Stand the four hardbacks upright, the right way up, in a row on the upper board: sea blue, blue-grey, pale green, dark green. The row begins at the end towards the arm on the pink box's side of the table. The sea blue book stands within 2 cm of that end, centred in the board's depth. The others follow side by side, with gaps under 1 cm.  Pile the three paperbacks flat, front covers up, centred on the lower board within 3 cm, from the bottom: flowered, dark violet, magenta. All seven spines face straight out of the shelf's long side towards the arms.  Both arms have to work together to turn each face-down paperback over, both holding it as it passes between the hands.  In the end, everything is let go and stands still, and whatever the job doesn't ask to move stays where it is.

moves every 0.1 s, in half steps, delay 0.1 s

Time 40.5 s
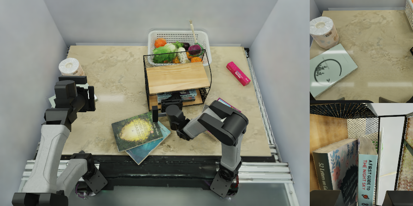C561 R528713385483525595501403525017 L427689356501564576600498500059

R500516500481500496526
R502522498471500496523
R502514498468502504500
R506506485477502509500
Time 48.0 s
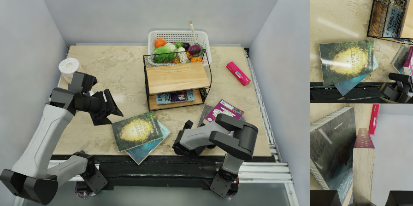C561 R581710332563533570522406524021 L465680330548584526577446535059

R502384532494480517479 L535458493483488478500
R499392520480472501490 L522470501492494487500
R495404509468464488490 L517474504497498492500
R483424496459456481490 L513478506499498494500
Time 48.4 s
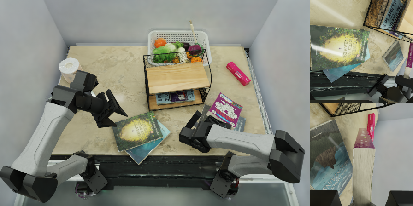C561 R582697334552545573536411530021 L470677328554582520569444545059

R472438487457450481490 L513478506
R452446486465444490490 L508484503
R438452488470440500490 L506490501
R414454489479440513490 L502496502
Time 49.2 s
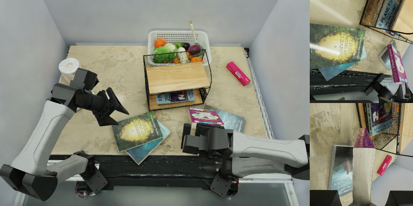C561 R559687328503569572511428568021 L471674328555581520568442546059

R352462491516482548490
R359466488518494548490
R368466489522502550490
R378468489524510549490
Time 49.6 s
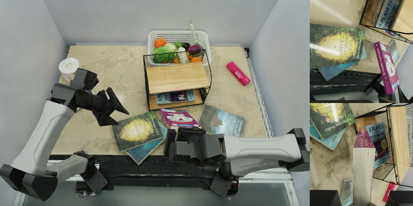C561 R538687325483566573519429568021 L471674328556581520568442546059

R382470491525514551490
R384474491525518553490
R384476489525520555490
R385484486525524557490
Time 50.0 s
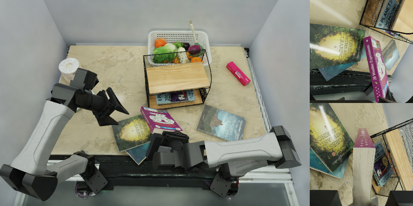C561 R520690322473556578536430562021 L471674328556581520568442546059

R387490484526524559490
R391496484526526561490
R397498483526526559490
R430484491522522546490
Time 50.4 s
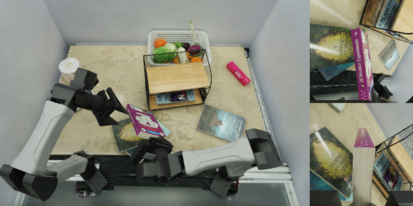C561 R504696319469543585556437553021 L471674328556581520568442546059

R457468497518516534490
R474454501516510528490
R474452501515508522490
R478456499512506519490
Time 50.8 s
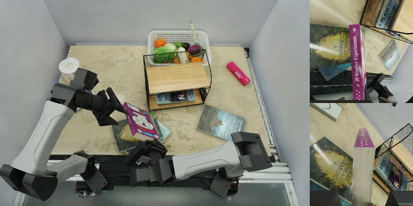C561 R499698319470537588565441548021 L471674328556581520568442546059

R480458499512506517490
R484464500512504515490
R492478501509504507490
R498490502506502501490
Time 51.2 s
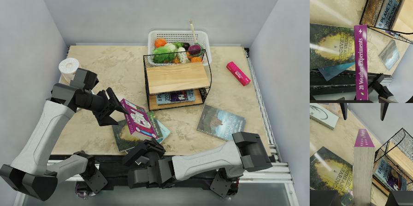C561 R497693318469531590570444544021 L471674328556581520568442546059

R498494500
hold
hold
hold
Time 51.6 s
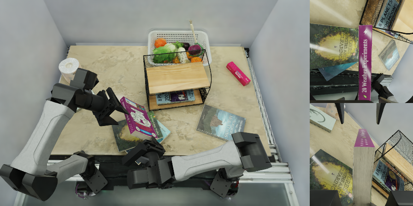C561 R496693319469529590571444543021 L471674328556581520568442546059

hold
L513512508501500504500
L526524517501500506500
L533536520501500506500
L528546515497496506500
L523556507493494507500
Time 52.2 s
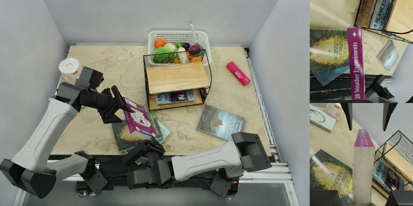C561 R496693319469529590571444543021 L476675332556580523569440540059

L521562503489494507500
L512550502489494505500
L504538498489494505500
L499528496492494503500
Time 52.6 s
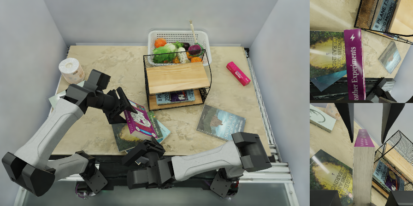C561 R496693319469529590571444543021 L479680333554581522570442541059

L499526496492496503500
L499524494492496503500
L499524494492496503500
L501518496494498503500
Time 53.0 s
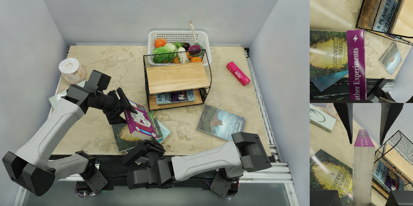C561 R496693319469530590571443543021 L478681333554582521570443543059

L502510498
L500504500
hold
hold
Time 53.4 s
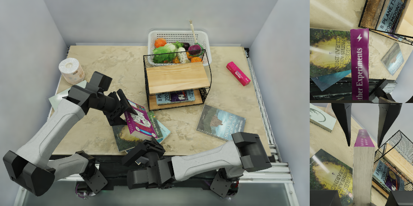C561 R496693318469530590570444543021 L479683332553582520570444545059

L500502500500500500460
L500502500500500500460
L500500500500500500460
L502498500500500498477
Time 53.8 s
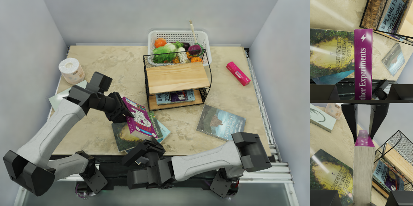C561 R497693319469530590571444543021 L478683332552583520570445545023

L502496500500500498479
L502496500500500498479
L502496500500500498479
L502496500
L502496500
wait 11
R506496481500500500539
R511492462498500498540
R527486444494502503535
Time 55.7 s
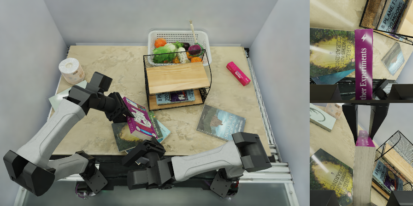C561 R498690316469529590567440543046 L479683332553582520570444546021

R538496437487506510513
R560510468470516518500 L502498500508506503490
R576520498457526524500 L504496499513510504490
R607528531446534521500 L512496496523522509490
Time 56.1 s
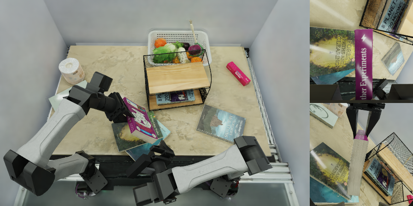C561 R504686309470534589568442545060 L479683332553583520570445545021

R633534550443538513500 L517496494536532512490
R650550555442542507500 L522494495544540515490
R656564551442542503500 L520492497549542518490
R663570546444544503500 L518492502551542520490
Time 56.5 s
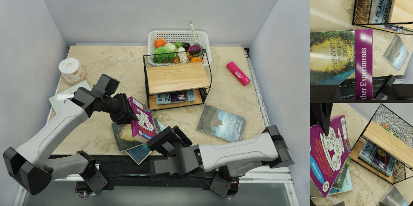C561 R522685320481549585582460541060 L482684330552583521578444526021

R664572540448546505500 L517488510555542517490
R661576530453550508500 L520484516557540517490
R656578522455554510500 L522482517557540519490
R655578515457558512500 L525482519557540519490
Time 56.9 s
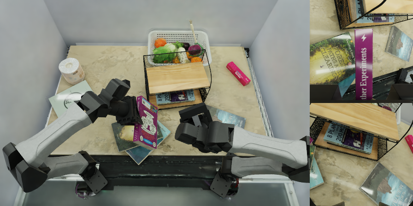C561 R552690333505565576596475515060 L487686328551581528586449491021

R652578507460560515500 L530480526559540519490
R651574497464562519500 L532480530561538518490
R644572492467560522500 L534480530561536520490
R639568484473554526500 L536478532563534520490
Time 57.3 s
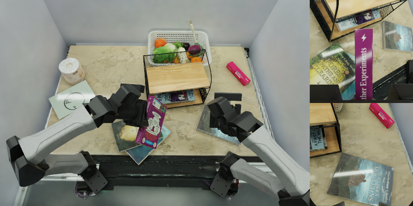C561 R578695338527572564596484477060 L492687329552578534584459464021

R631566481477548529500 L537476536563534520490
R621562472482538531500 L539474539565532522490
R611560472488532532500 L539474539566530524490
R589558469492520533500 L543472539566526524490
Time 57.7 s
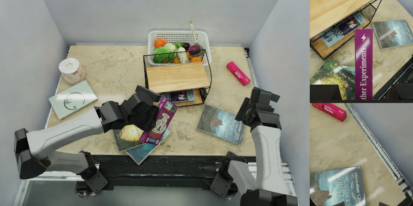C561 R610698337544577546579491439060 L501688330553573542575482436021

R569552473500514530500 L544470541565524522490
R524542485501502526500 L544468543566522524490
R491534495503494522500 L544466543568520524490
R474528499503492520500 L546468543570516527490
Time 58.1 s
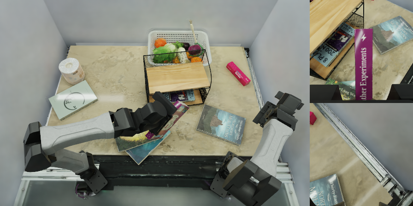C561 R622702334543580542574494433060 L509689333554567551564507423021

R475526497502498518500 L548468542572514529490
R477526495502500518500 L548472544575510535490
R479526495500502516500 L548472546577508539490
R479526493500502514500 L545472549582502544490
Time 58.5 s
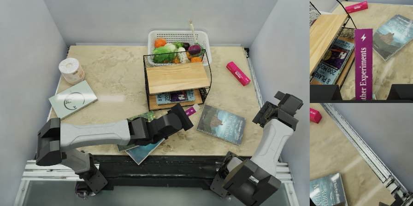C561 R621702335540580544576497435060 L521692336553558562550538422020

R483524492498502512500 L540474547585498548490
R487520492497504510500 L530478547581490550490
R491512493499504506500 L520480546579484552490
R495508495 L508482543573478553490
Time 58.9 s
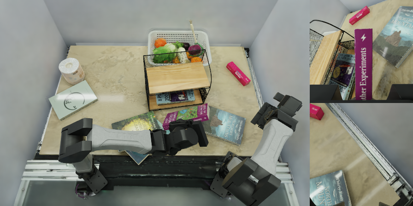C561 R619704334536582544576501435060 L531697340546544577535570438020

R498504496 L499484540569472554490
L488486536563468552490
L482490533559464551490
L471494528555462549490
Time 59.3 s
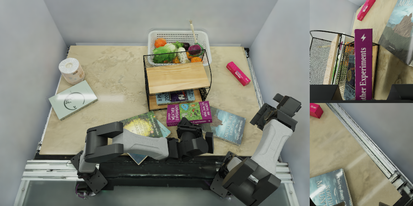C561 R619705334536583543575502434060 L534702345534532588522589459020

L467498522550460548490
L466484514537466540490
L469468506526472529490
L476454503520478514490
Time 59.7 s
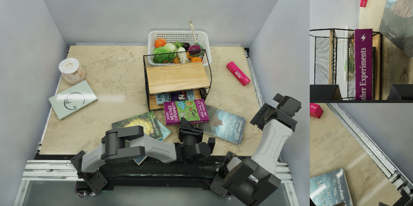C561 R619705334536583543575502434060 L532708348520521596507597477020

L482450502517482506490
L482458502515484506490
L484462502513484504490
L486466500512486502490
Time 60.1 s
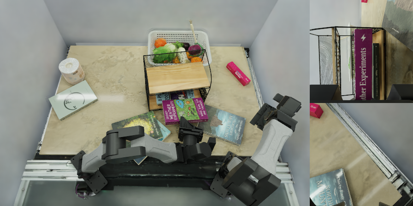C561 R619705334536583543575502434060 L531706348517518597504598481020

L486476500510488501490
L486488500506492503490
L490494499502494502490
L496498499
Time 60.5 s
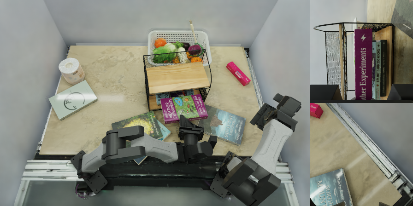C561 R619705334536583543575502434060 L530702348512514598504599486020

hold
hold
hold
hold
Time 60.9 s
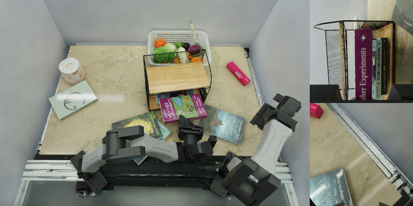C561 R619705334536583543575502434060 L529702348510514599503599486020

hold
hold
L494502535
L489504572
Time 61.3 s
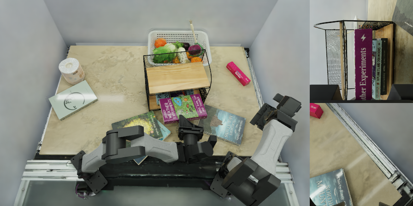C561 R619705334536583543575502434060 L530702348511513599506599486020

L480510599501504508490
L465522617499504522490
L465536605498506531490
L477546588496510529490
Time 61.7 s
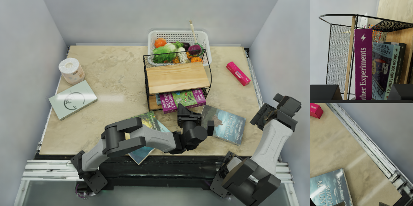C561 R619705334536583543575502434060 L527698363509510599516598488020

L490556562495512523490
L496564545495514521490
L498568533496512517490
L498568531496512517490
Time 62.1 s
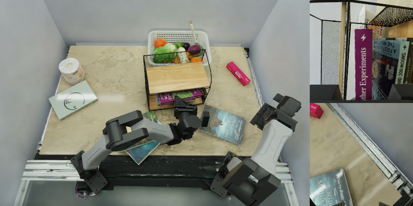C561 R619705334536583543575502434060 L525702374509511599512599488020

L495556521496510517490
L494544513496508517490
L493532507496508513490
L495530505495508511490
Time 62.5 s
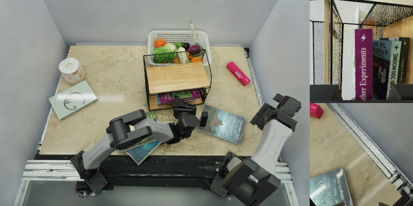C561 R619705334536583543575502434060 L525706376510511599510599488020

L495530505495508511490
L493528505495506511490
L493524505497504510490
L495518505499502506490
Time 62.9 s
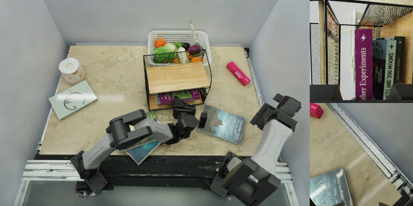C561 R619705334536583543575502434060 L525708377512513598507599486020

L498512502
L498510500
L498508500
L498508500
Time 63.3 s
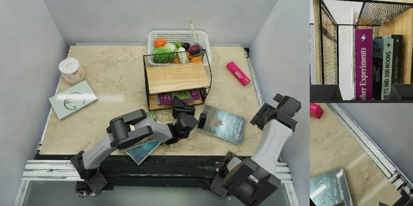C561 R619705334536583543575502434060 L525709377512513598506599486020

L498508500
L498506498
L498506498
L498506500
L498506500
L500506498
L500506498
L500506498
L498506498
L498504498
L498504498
L500504498
L500504500
L498508500490500501526
L498510502482502500526
L501504506470502490523
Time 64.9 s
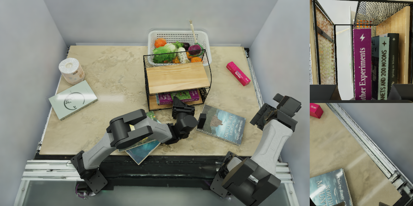C561 R619705334536583543575502434060 L524712376511519598497598482041

L507488511462500475505
L512490513458498467500
L531456518461496448500
L534458510465496448500
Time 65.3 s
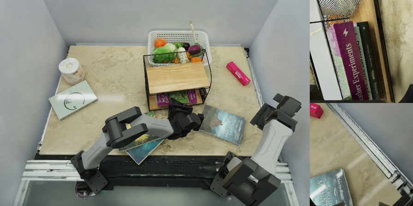C561 R619705334536583543575502434060 L521717376507539592490592461046

L536462497472498453500
L538462479483500460500
L540460463489502465500
L539452457494502470500
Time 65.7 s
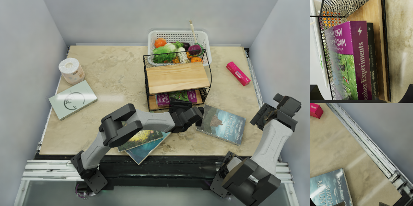C561 R619705334536583543575502434060 L520717375507551586501586449046

L540444453497504474500
L544442462499504474500
L541442475501504474500
L539440487501504474500
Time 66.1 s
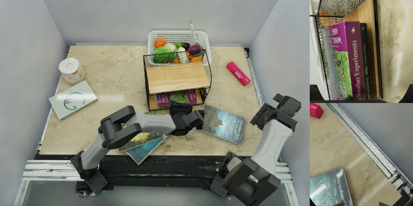C561 R619705334536583543575502434060 L520718371507553585502585447046

L537440489501504476500
L537440489501506476500
L539440491501506476500
L533444494503504479500
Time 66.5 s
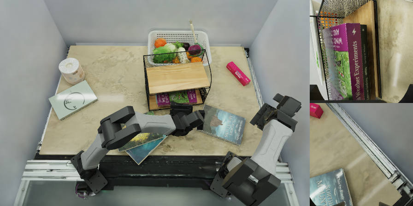C561 R619705334536583543575502434060 L522717370509553584504584446046

L522456499504502485500
L508478501503500494500
hold
L498506502
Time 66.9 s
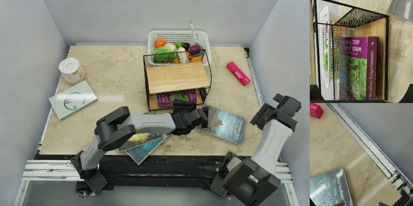C561 R619705334536583543575502434060 L525710369515551585511584447046

L498506502
L498506502
L498504502
L498506500
L498506500
L498506500
L498506500
L498506500
L498506500
L498506500
L498506500
L498506500
L498506500
L498506500
L510518501498500502462
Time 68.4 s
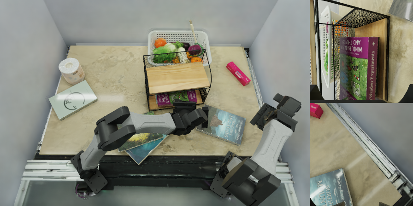C561 R619705334536583543575502434060 L526710369515551585511585448046

L520532499498500502462
L530540500498500502478
L534536498
L533522504501500496506
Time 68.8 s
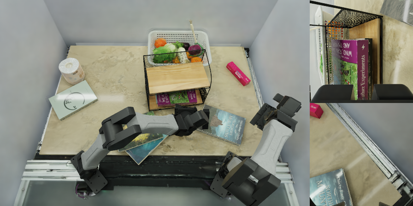C561 R619705334536583543575502434060 L528715370513552584508584447006

L526512511501500494500
L515498522501498494500
L508490531
L503486540
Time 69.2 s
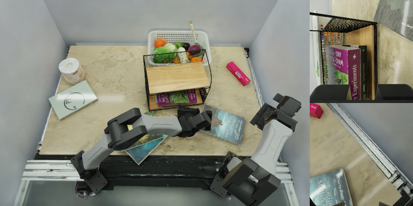C561 R619705334536583543575502434060 L531718370514551585509585447007

L498488545
L494490545
L491490543
L492492535
